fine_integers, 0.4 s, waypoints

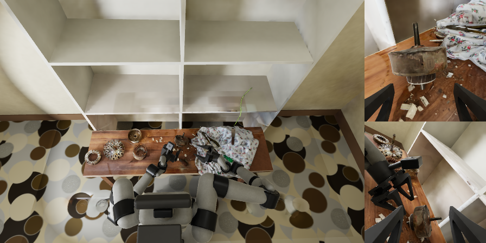R 356 -164 204, 45 89 -7, 76 -34 55, 53. L 433 -40 71, 73 -57 -38, -61 -79 1, 68. Camera -121 -45 1342, 51 -3 -86, -4 -100 1
35607,-16415,20406,-13759,-15528,-18653,5251,43322,-4048,7143,22177,-7477,14763,6795

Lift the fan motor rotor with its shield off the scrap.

35594,-16416,20382,-13762,-15538,-18643,5358,46345,-6110,3758,23084,-5929,15274,6914
